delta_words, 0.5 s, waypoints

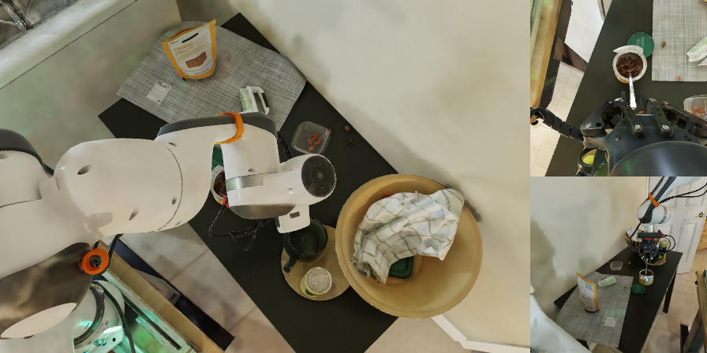R -23 1005 276, -33 93 17, 49 2 87, 38. Camera 1104, 0 95 30, 100 0 0

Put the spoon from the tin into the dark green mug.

R left 2 down 5 away 1 tipright 2 close 1
